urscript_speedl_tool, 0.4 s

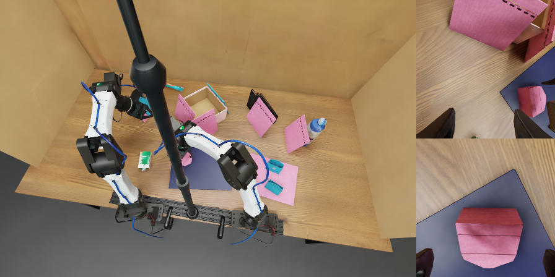R -118 912 407, -20 98 9, 52 3 85, 92. L -258 785 537, 52 82 23, 75 -31 -58, 47. Camera 1003, 1 89 46, 100 -1 0

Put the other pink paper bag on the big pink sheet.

speedl(in_tool([0.001, 0.000, 0.000, 0.00, 0.00, 0.00]), a=5) # right
rq_move(9) # right
speedl(in_tool([0.000, 0.000, 0.000, 0.00, 0.00, 0.00]), a=5) # left
rq_move(132) # left
